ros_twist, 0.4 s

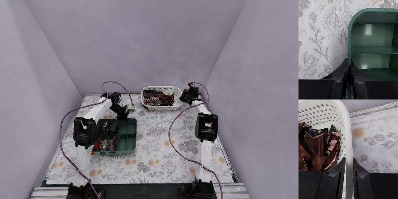R 657 -333 70, 84 14 -53, -6 -94 -34, 11. L 441 120 71, -8 -61 -79, -99 -1 11, 3. Camera -59 -36 854, 67 -2 -74, -2 -100 0

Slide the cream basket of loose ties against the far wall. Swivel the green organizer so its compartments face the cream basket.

right_twist: {linear: {x: 0.000, y: 0.000, z: 0.000}, angular: {x: 0.00, y: 0.00, z: 0.00}}
right_gripper: {position: 0.003}
left_twist: {linear: {x: 0.002, y: -0.001, z: -0.001}, angular: {x: 0.00, y: 0.00, z: 0.00}}
left_gripper: {position: 0.000}
